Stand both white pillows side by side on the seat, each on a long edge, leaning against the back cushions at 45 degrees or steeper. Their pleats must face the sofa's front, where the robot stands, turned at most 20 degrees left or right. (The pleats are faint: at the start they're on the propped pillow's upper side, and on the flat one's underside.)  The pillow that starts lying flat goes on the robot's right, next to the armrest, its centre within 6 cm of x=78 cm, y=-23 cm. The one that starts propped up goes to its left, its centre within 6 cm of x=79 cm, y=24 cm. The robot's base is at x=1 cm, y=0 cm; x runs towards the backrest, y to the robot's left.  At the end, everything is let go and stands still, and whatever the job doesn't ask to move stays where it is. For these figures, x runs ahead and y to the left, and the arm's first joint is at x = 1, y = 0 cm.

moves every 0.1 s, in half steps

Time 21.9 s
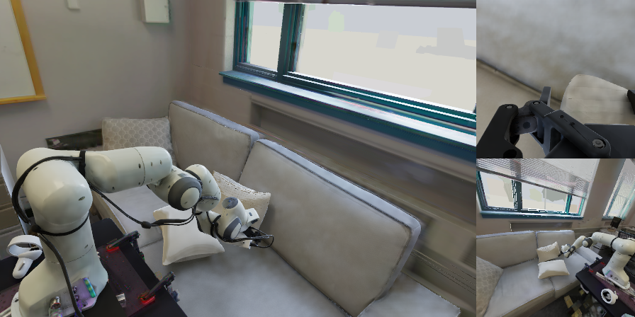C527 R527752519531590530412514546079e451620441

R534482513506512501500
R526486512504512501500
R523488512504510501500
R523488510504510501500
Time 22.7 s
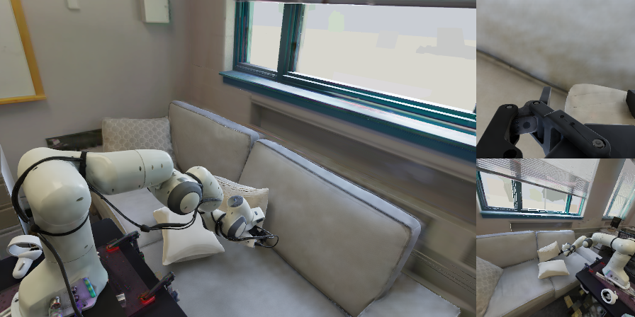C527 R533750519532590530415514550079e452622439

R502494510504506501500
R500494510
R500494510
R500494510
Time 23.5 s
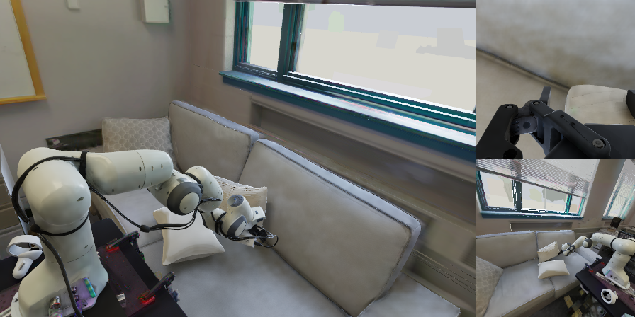C527 R534749520532589531416512553079e452623439

hold
hold
R501502496
R501500496
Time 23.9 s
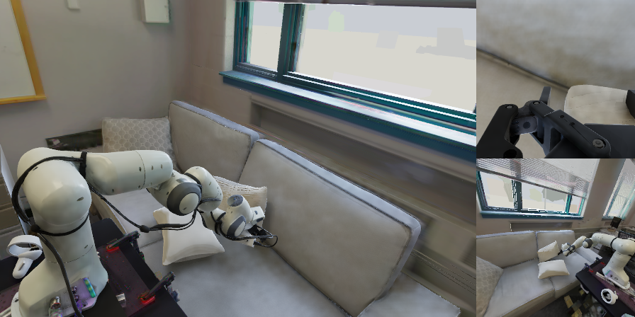C527 R533749521533589531416512553079e451623439

R501500496
hold
R501500496
hold
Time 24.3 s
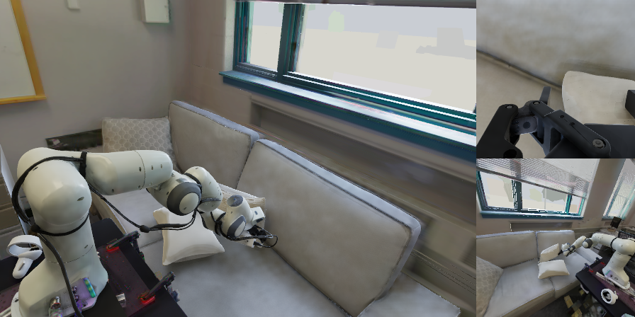C527 R533750520533590531416513553079e451623439

R502496500
R502496500
R502496500
R502496500
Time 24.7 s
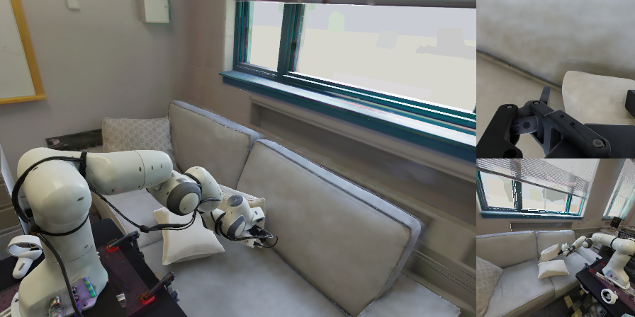C527 R533749520533589531416513553079e451623439

R502496500
R502496500
R482476497504504501500
R462456494508508501500
R431426485514514504500
R402402477515518506500
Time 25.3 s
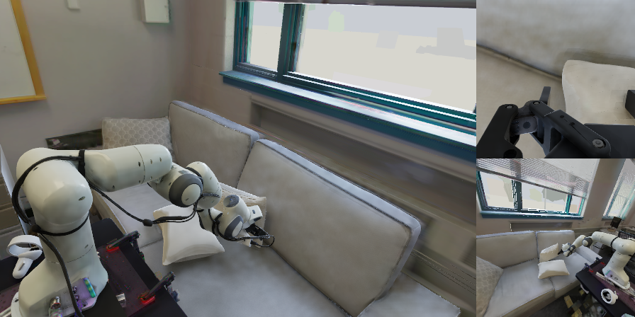C527 R532743522537586537419510557079e452615442

R379394473515518510500
R354402461510518514500
R363452440499512518500
R361492444491502517500
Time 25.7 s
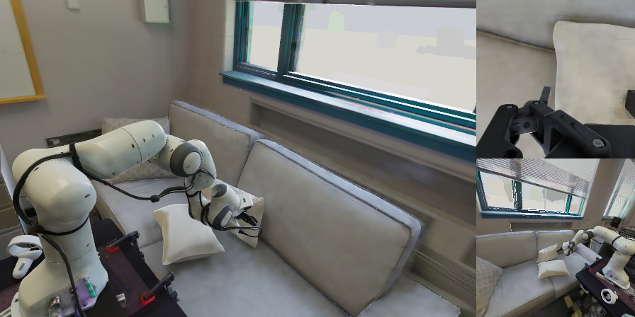C527 R520727526539582543423503564079e450597450

R379502469492494511500
R394496506495490505500
R423492514495490503500
R425490529497488504500
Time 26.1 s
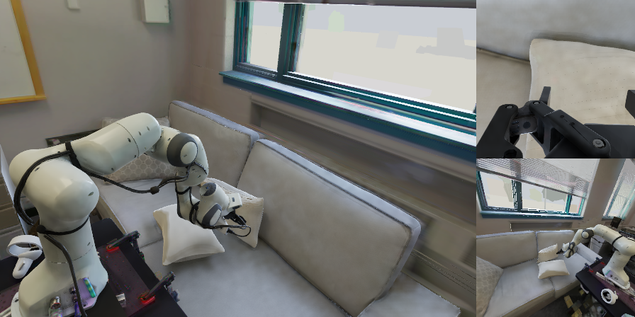C527 R508727527536583543421501562079e447592453

R425490537498488502500
R420490544500486502500
R432496532498488502500
R428496535500488502500
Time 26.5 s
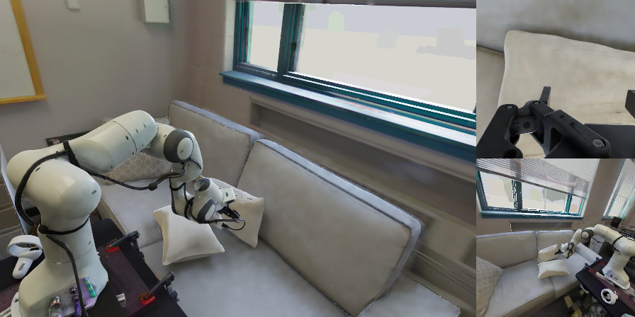C527 R499725535533582546418501557079e442590457

R425496539500486502500
R418494548500484502500
R431496538500488502500
R430496544500486500500
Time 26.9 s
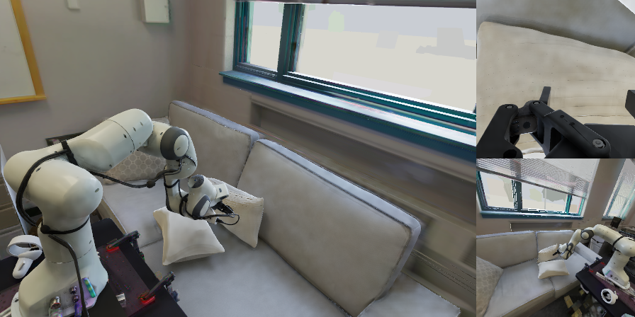C527 R490724542531582549415500553079e437590459

R428496548500486500500
R422496557500484500500
R438498545500486500500
R460496552501484496500
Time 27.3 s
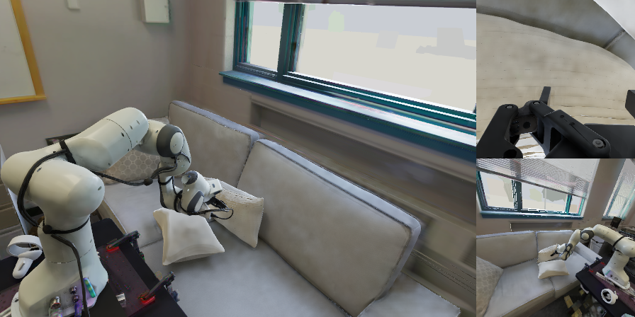C527 R481722550528581552412500548079e433590462

R481492560503484492500
R512488567504482486500
R536492570505482483500
R531506549502484484500
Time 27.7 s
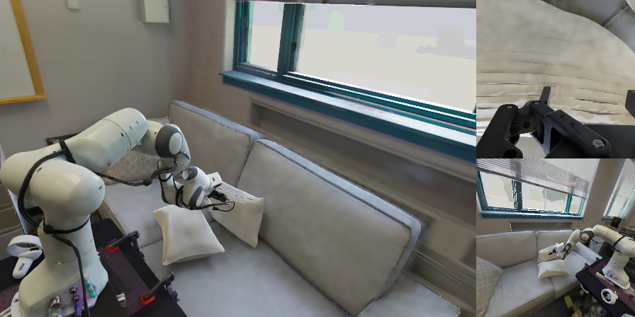C527 R483716558529577556410502544079e432591462

R539510550503484482500
R542510553503484482500
R532514543502484486500
R531512547502488488500
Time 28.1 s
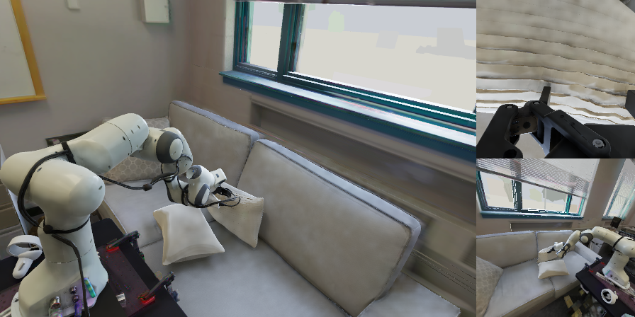C527 R490713566533573560409507541079e432597462

R531512549501492492500
R529512551500498500500
R522514552501504506500
R519514549502510512500
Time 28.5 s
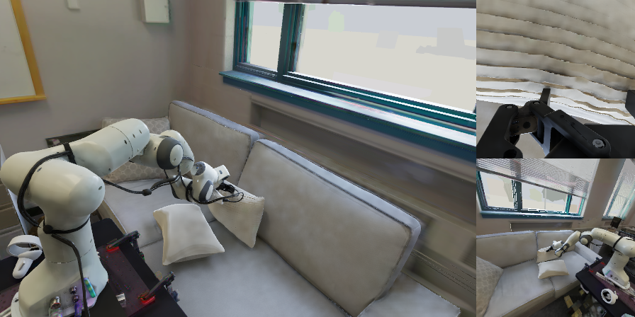C527 R493712573533572560409507542079e432602461

R515514547503512517500
R507516535504510515500
R506518529504510513500
R507520523502508512500
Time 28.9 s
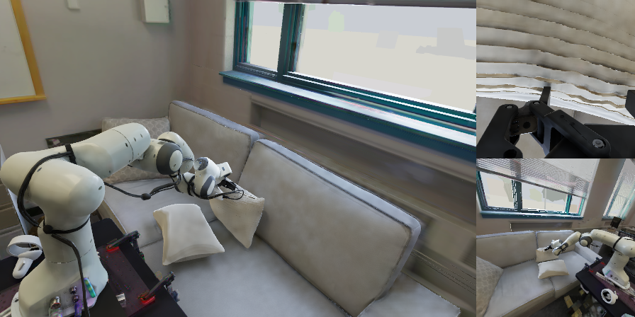C527 R495710579532573560412500547079e432606460

R507520521500508510500
R505520521500508510500
R502520514501504508500
R502520512501504506500
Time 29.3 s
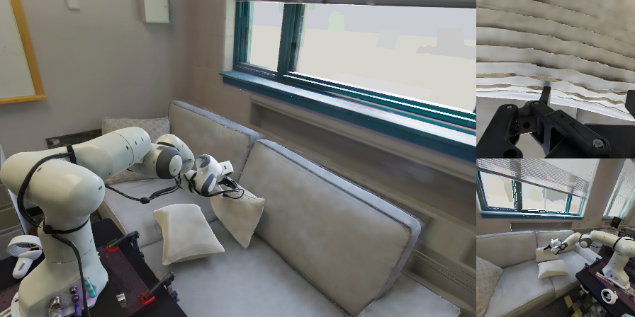C527 R496710582532574559414496551079e431610460

R502522512501504508500
R502520512501506508500
R501520508499504506500
R502520502
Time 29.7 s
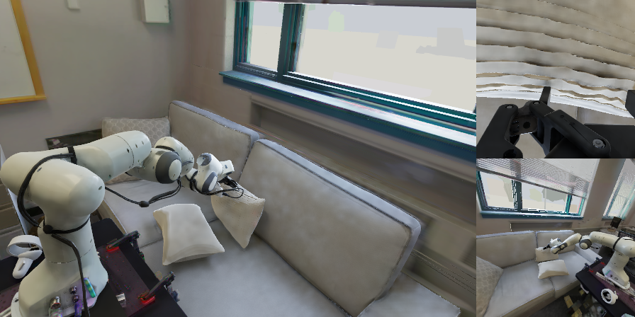C527 R496709584531575559416493553079e431613459

R500522498
R499524496
R499524494
R499524494
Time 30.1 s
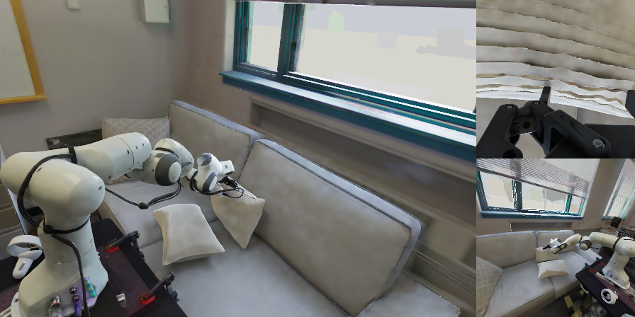C527 R496710584531575559416492553079e430615458

R499520494
R501512496
R500506498
hold
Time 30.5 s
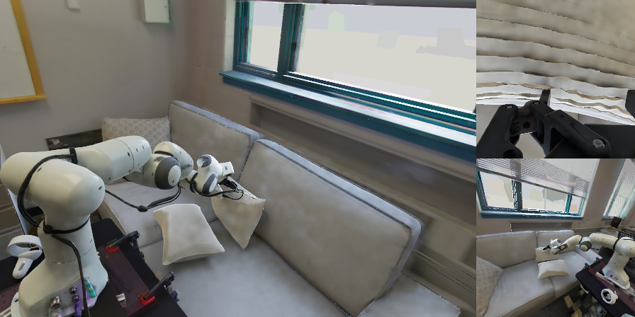C527 R496712584531575559416493553079e430618457

hold
hold
hold
R497492479497502504500
R496484461497504506500
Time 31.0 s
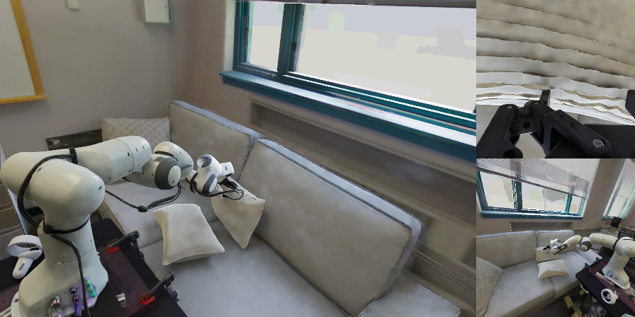C527 R497712584531575559416493554079e430616458

R496476433495508507500
R496472408492512511500
R490472407492510511500
R493476402492512511500
